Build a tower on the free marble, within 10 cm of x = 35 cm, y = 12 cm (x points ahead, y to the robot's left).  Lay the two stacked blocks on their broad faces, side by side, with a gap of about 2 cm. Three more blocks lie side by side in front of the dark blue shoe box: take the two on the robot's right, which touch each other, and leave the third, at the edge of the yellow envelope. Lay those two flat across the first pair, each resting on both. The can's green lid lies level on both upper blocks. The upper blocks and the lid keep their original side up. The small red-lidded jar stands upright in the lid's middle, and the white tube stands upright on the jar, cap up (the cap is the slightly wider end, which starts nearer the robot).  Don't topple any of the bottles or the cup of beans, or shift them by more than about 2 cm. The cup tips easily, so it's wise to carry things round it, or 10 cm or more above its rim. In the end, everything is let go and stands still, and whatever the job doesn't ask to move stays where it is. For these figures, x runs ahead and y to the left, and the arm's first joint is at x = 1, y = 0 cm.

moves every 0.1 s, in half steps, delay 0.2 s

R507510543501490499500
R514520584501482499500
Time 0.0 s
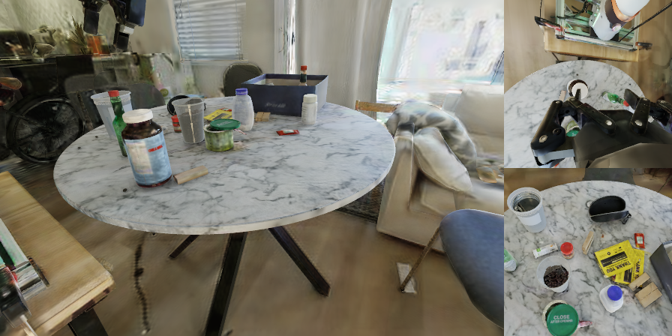C528 R434501371461592493422471555088e360402321

R517530633507458493500
R519536665512440489500
R517536683522416485500
R514534691529400484500
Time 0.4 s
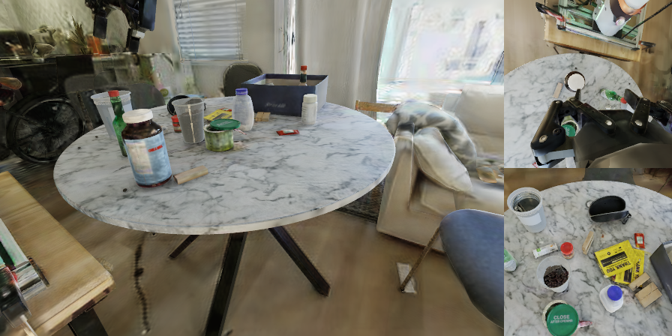C528 R435503382465593491415473545088e363402325

R505528688534390487500
R499522681538386491500
R492518674540386498500
R488516669538386502500
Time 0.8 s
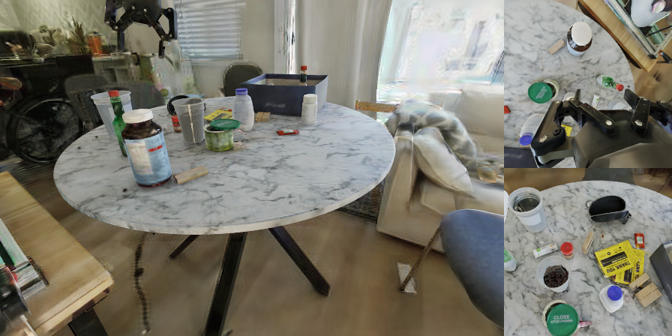C528 R435509409479597489403478494088e369403336

R489520665537386509500
R490526667536386515500
R506540666535386522500
R522552665533386526500
